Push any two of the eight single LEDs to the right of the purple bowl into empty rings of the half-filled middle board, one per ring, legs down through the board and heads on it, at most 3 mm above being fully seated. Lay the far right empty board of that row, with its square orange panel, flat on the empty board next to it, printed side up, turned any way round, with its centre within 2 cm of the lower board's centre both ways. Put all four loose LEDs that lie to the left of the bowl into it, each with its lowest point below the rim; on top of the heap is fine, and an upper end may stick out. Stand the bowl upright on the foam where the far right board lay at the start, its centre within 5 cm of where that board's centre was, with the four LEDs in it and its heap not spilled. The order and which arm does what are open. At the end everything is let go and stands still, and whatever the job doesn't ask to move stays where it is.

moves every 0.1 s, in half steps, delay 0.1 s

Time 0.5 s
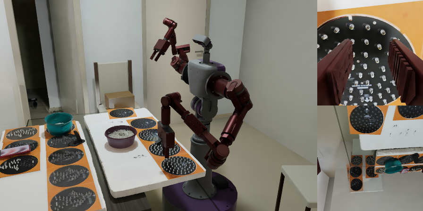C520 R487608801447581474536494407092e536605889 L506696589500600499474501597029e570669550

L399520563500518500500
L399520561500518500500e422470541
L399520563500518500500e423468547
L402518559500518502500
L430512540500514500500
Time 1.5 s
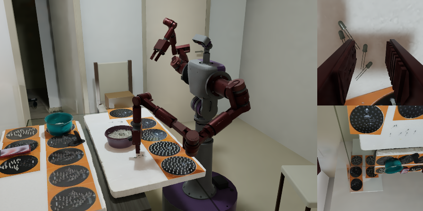C520 R487608801447581474536494407092e536605889 L470704614499600501499499600025e541662568

L503498491
L501498494
L499500496
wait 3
L502508500
L504516499
L504524499
L502528502
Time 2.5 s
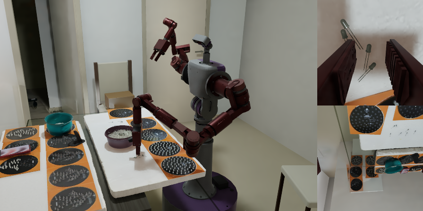C520 R487608801447581474536494407092e536605889 L470706613500600501499499600025e542663568

L500522502
L500516500
L500508500498500500476
L500502498498498500476
L500500500500500500495
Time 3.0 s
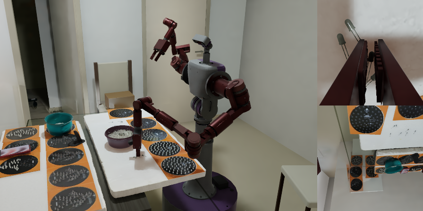C520 R487608801447581474536494407092e536605889 L470709613499600500498500600005e543664568

hold
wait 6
L500488502
L500474502
L500448500
L500426500
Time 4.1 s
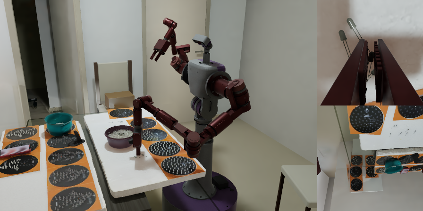C520 R487608801447581474536494407092e536605889 L471706613499600500498500600005e542662568

L493418505
L487418510
L462432531
L441450550502500500496
L425468571
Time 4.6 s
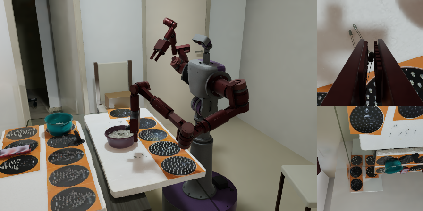C520 R487608801447581474536494407092e536605889 L465687617500600500498500600005e533652574

L418480579
L417496587
L421510588
L442524568
L460532549
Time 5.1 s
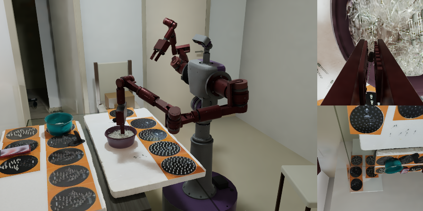C520 R487608801447581474536494407092e536605889 L446685636500600501498499600005e520640594

L480530528
L495520507
L499510504498500500520
L500504500498500500520e499492494
L500500500500500500508e501492492
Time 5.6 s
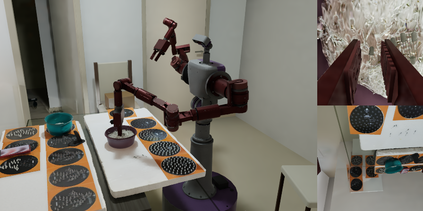C520 R487608801447581474536494407092e536605889 L441691643500600500499500600020e518640602

hold
hold
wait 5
L503494491
L506486485500498500500
L517480455500492500500
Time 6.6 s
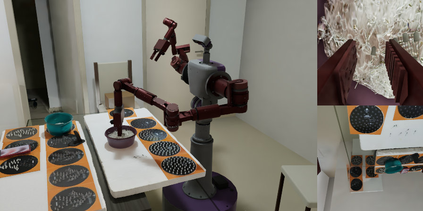C520 R487608801447581474536494407092e536605889 L441690642499600500498500600024e519639599

L527474429500486500500
L537490407500482498500
L546508401500480498500
L555534406498478500500
L561550415498478500500
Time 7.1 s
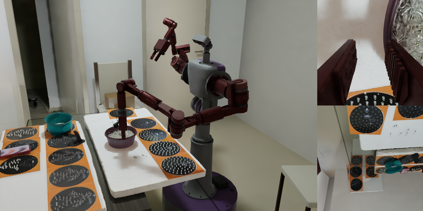C520 R487608801447581474536494407092e536605889 L451688621500600500483500599024e526644583

L564566435502480500500
L563572453502480500500
L548554472502486500500
L534538484502492502500
L515518491
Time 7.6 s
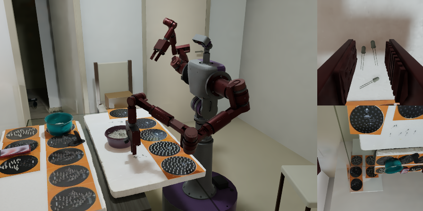C520 R487608801447581474536494407092e536605889 L465702608501600500468500595024e539658568

L504506499
hold
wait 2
L498506500500498498508
L496512499498498498508
L495520497
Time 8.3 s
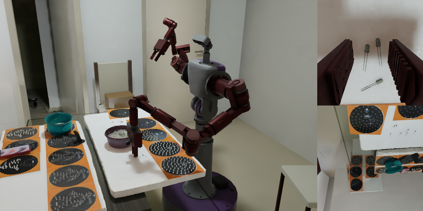C520 R487608801447581474536494407092e536605889 L466705607500600500465500594031e542660567

L498526498500498500500
L500520500
L500514500
L500508500500500500469
L500502500500500500469
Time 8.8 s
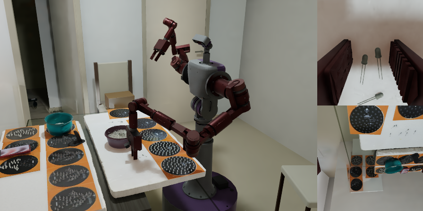C520 R487608801447581474536494407092e536605889 L465709607500600500465499594021e542662568

L502500498500500500490
L502500500500500500494
L500500500500500500494
L500500500500500500494
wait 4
L496488503
L495476505
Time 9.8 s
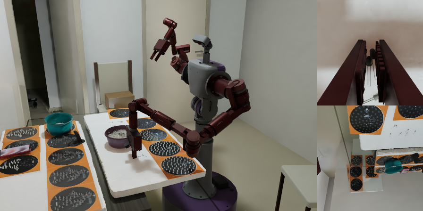C520 R487608801447581474536494407092e536605889 L465709607499600500465500594007e541661568

L477450518
L459428533498498500494
L448420553
L444420566
L444432580
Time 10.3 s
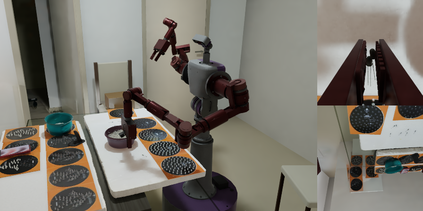C520 R487608801447581474536494407092e536605889 L457694615500600499463501593007e532651576

L448446592
L456472601
L461492606
L471516584502502500494
L482530560
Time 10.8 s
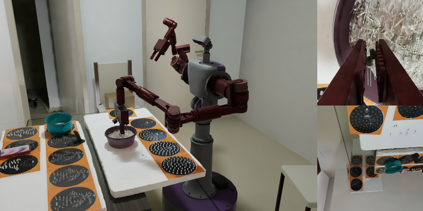C520 R487608801447581474536494407092e536605889 L445686639500600499464500593007e520640596

L491528532
L498520512
L500510502500500500518
L500502500500500500518e499492494
L500500500500500500507e499490494
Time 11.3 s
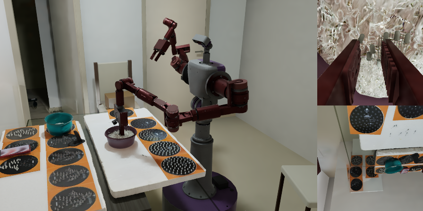C520 R487608801447581474536494407092e536605889 L443691645500600500464500593021e518641602

hold
hold
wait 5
L503488491500504500500
L505478483500508500500
L522466452500524502500
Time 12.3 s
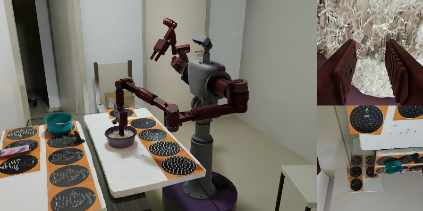C520 R487608801447581474536494407092e536605889 L443690644500600500466500594024e519640599

L540458420500540502500
L555478404498552500500
L565498402498560502500
L575530417500564500500
L578552432500564500500
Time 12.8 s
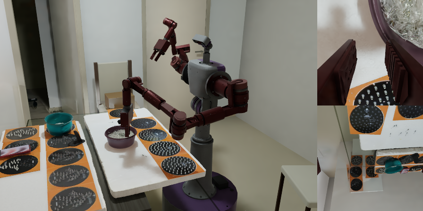C520 R487608801447581474536494407092e536605889 L457685624498600500512501599024e528643579

L579574450500560498500
L578586469500556498500
L558572480500540498500
L537550488500524498500
L517524495500512498500
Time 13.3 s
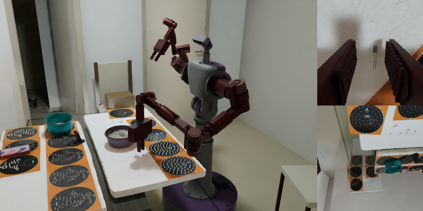C520 R487608801447581474536494407092e536605889 L475702614499600500558500582024e543656563

L506508497
hold
hold
L500506500502496500500
L502512500502490500500
L502522500500490500500
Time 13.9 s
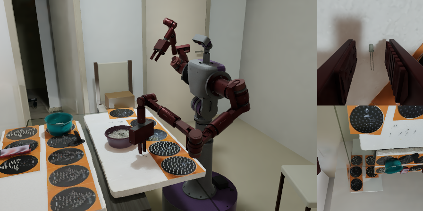C520 R487608801447581474536494407092e536605889 L476705614500600501559499581024e545658562

L500526500500494500500
L500520500
L502514500
L500508500500500500476
L500502500500500500476
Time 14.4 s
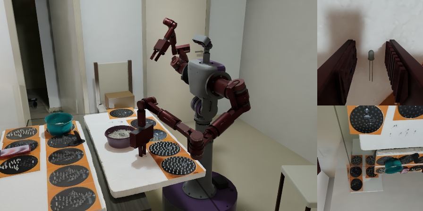C520 R487608801447581474536494407092e536605889 L476710615500600501555499583015e546660562

hold
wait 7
L496488501
L490474504
L465444510
L442422518
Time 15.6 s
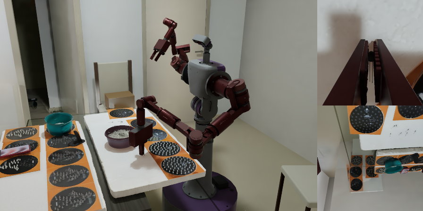C520 R487608801447581474536494407092e536605889 L474706614500600501555499584004e543657564

L422414531
L413416541500502500498
L412430555
L408440566
L410468578
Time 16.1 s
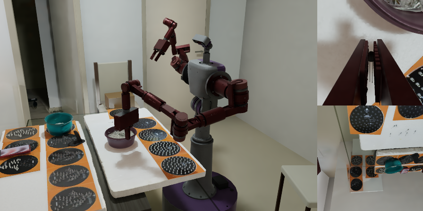C520 R487608801447581474536494407092e536605889 L453686624500600501555499584004e527641580

L413492587
L437520575
L455536560
L477532532
L493522509
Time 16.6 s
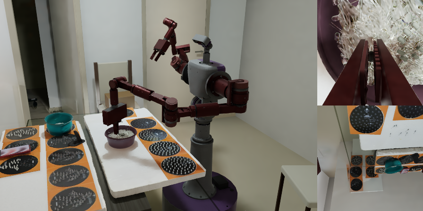C520 R487608801447581474536494407092e536605889 L436689642500600501555499583004e517632604

L500512502500500502521
L500504500500500502521
L500500500500500500508
hold
hold
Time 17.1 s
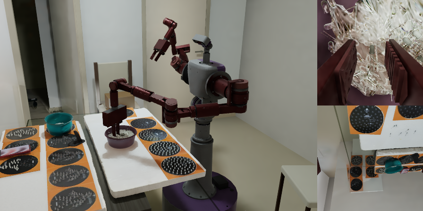C520 R487608801447581474536494407092e536604889 L435691642499600501555500583024e517633605

hold
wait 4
R485506494502504500460 L502488498
R470514491504506497460 L501476496
R440532480506512497460 L516464475502500498500
R416544469507518495467 L533458456504502497500
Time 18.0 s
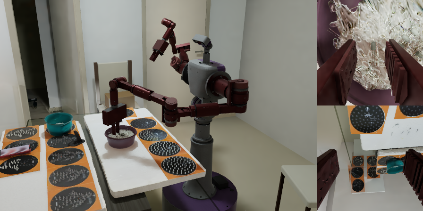C520 R482610799447581476533494406049e537600887 L436688641500600501555499583024e517633603

R409554464509518494483 L553470430504502497500
R406564461512516496494 L568480412505502495500
R412572458510512496500 L575490404505502495500
R416576455508508497500 L578494408
R421580452508506499500 L580498410502500500500
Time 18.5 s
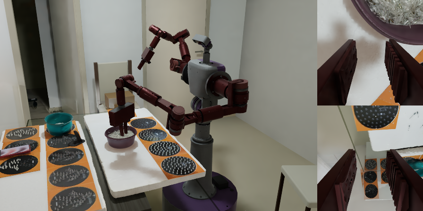C520 R460623790447584489520499402025e535577879 L450681624503600504557495582024e524636582

R425584450508504499500e436404417 L583498413
R432584446506500501500 L584498417
R438590445506498501500 L588500419
R444590440506496501500 L590502420
R447592438504494501500 L594500420
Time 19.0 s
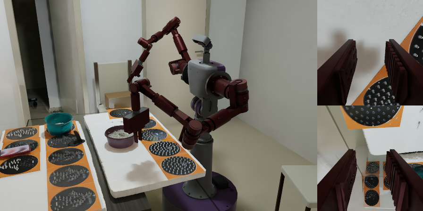C520 R439648774446584495517505402025e515554856 L474680600503600505558494582024e543645557

R453594437502492500500 L594498422498498502500
R459594436500492500500 L597500425497496505500e600506433
R462596431500490502500 L594498432494496503500e599500439
R466596429500490502500 L590496434494496503500
R472596428498490500500 L565498453
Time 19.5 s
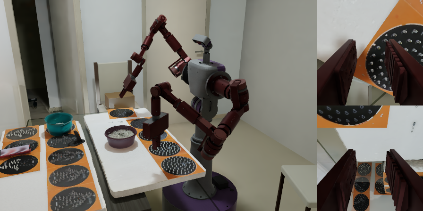C520 R426671757445583492523506403025e489551830 L499680580500600503556498583024e566648541

R476596427496488501500 L541498469496498501500
R477594425494488501500 L518498487
R480592426494490499500 L506500497e513486492
R482580438496492499500 Le509484492
R480566453498494498500
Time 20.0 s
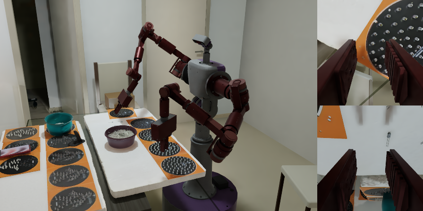C520 R419695738445582483531501405025e469562810 L507679575500600501555500583024e576648536

R484540474
R488522490
R493508497
hold
hold
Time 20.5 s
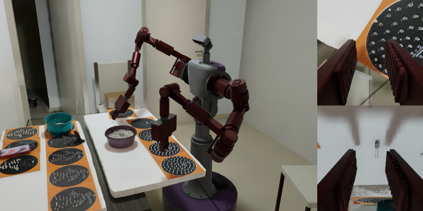C520 R416702733446582481533500406025e463569804 L507679575500600501555500583024e576647536

hold
R497508496500496500500
R497514492498494500500
R494520489498494500489
R490524489500494500489
R491518493500498500495
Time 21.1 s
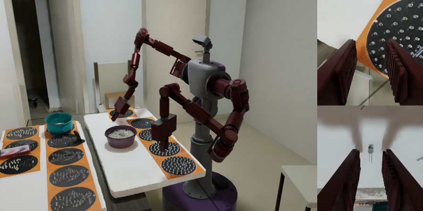C520 R415706730446582478537499407017e461572804 L507679575500600501555500583024e576647536

R493512497
R498506498500500500485
R500502500500500500485
R501500496
hold
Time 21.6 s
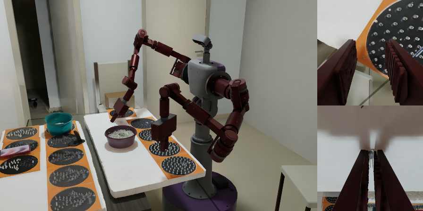C520 R413708730446581478537500407004e460573804 L507679575500600501555500583024e576647536

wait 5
R506490497498502498497
R509482494495504497497
R531470479486514486497
R555464467476524476497
R570464458468530467497
R582468454463534461497
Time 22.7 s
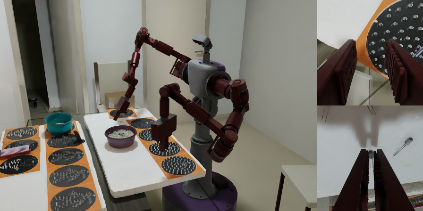C520 R422702725455585473524483404004e462572808 L507679575500600501555500583024e576647536

R588472455465534457497
R588474457466532455497
R588478459468532453497
R589482461470530452497
R591488465473528450497
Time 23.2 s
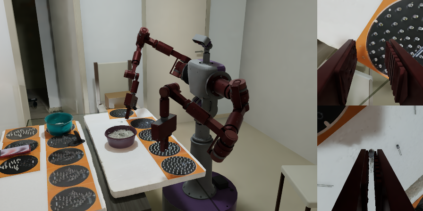C520 R446694712480587455481452414004e463576821 L507679575500600501555500583024e576647536

R592492467475528447497
R592496470477530447497
R591500475479528445497
R589506477482528442497
R590510481486530441497
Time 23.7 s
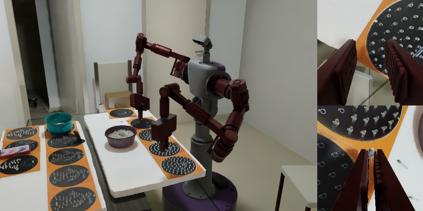C520 R470693704508578438436456437004e460590831 L507679575500600501555500583024e576647536

R586514484490528441497
R583518488492528440497
R569520491494526450497
R556522493497520460497
R531520489500512476497
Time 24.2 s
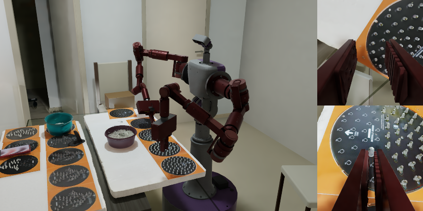C520 R491697700527564428409491459004e457607835 L507679575500600501555500583024e576647536

R510518486500506490497
R502512489
R501508494
hold
hold
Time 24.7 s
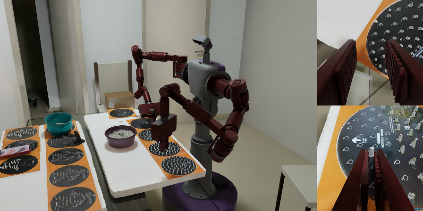C520 R494700697529561426407498462004e456612833 L507679575500600501555500583024e576647536

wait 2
R500504498
R497510494
R497512494
R497512496
R500506498
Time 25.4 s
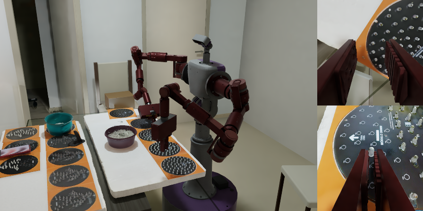C520 R494702697529561426407499463004e455613832 L507679575500600501555500583024e576647536

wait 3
R500502500
R500504498
hold
R500502498
R500504498
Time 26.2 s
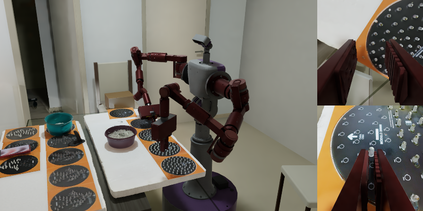C520 R494703696529561426407499463004e455614831 L507679575500600501555500583024e576647536

R500506498
hold
R500504500
R500504500
R500504500
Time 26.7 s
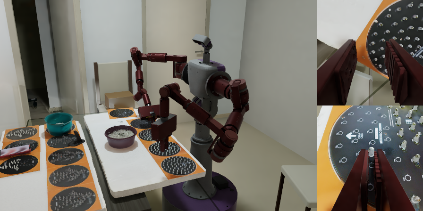C520 R494704696529561426407500463004e454615831 L507679575500600501555500583024e576647536

R500506500
R500506500
R500504500
R500504500
R500506500
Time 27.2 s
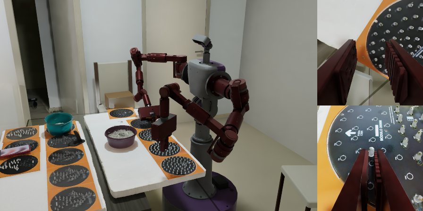C520 R494705696529561426407500463004e454615830 L507679575500600501555500583024e576647536

R500506500
R500506500
hold
hold
hold
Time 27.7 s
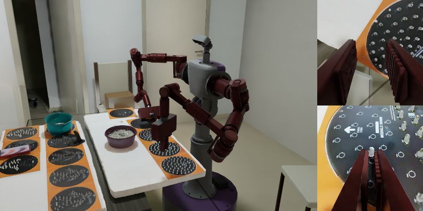C520 R494706696529561426407500463004e454616830 L507679575500600501555500583024e576647536

hold
R500500500500498500514
R500498500500500500509
R503492493
R506488489
R508484487
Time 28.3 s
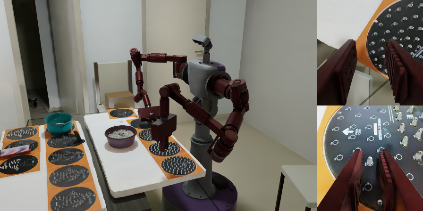C520 R494706695529561426407499463013e454616829 L507679575500600501555500583024e576647536

R508484487
R503494491500498500487
R499500496500498500487
R500504500
R500506500
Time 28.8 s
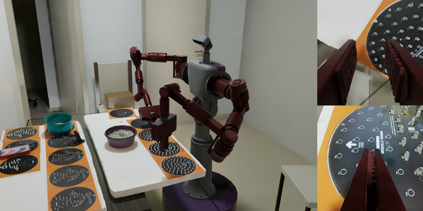C520 R496704693530561427407499462000e453613826 L507679575500600501555500583024e576647536

R498506500
R500506498
hold
hold
hold
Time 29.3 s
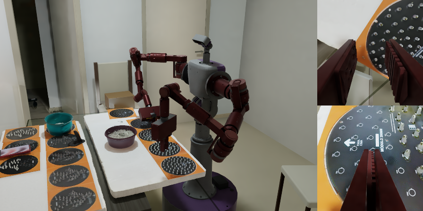C520 R495705693529561426407499462000e453613826 L507679575500600501555500583024e576647536

hold
R492492501501498504500
R486484500503496508500
R460474501510488521524
R438470502516480534524
R416472506524474545510
R408476509529472550500
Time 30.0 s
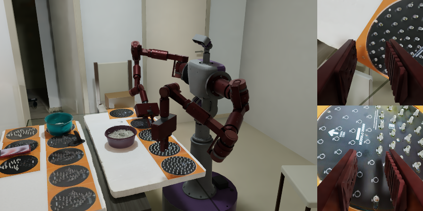C520 R485700693525573436414487451024e454599820 L507679575500600501555500583024e576647536

R405480512531474550500
R407486515533476549500
R410492519534476547500
R413496523536476547500
R413500527538478546500
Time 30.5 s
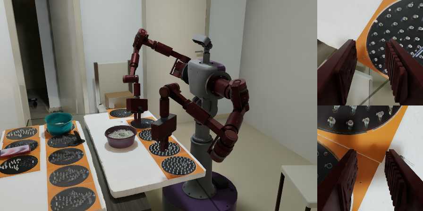C520 R461697698499594465438472427024e460574799 L507679575500600501555500583024e576647536

R415502526538478544500
R416506530542478544500
R418510532544478543500
R420514531544478543500
R426516531543478541500
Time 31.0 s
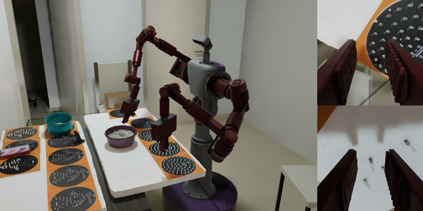C520 R438699707463593498465484408024e470564774 L507679575500600501555500583024e576647536

R438520527534482531500
R449526521524488520500e489538459
R466520514512494510500e475536494
R485516507
R494508503
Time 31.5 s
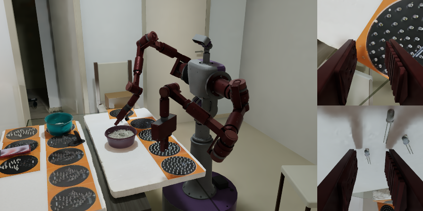C520 R424704713444582512478500402024e472569758 L507679575500600501555500583024e576647536

hold
hold
hold
R496502503502494500500
R493506507502488500500
R487512510500486500490e479510530
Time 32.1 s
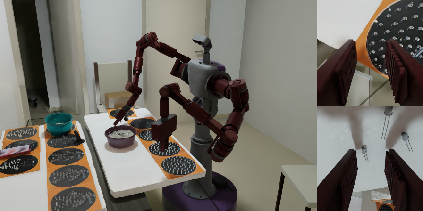C520 R423704712443582511481500402024e471570760 L507679575500600501555500583024e576647536

R484516513500486500490e473516533
R489514508500494500500
R494510503
R496506501500500500485
R500502500500498500485e493506507
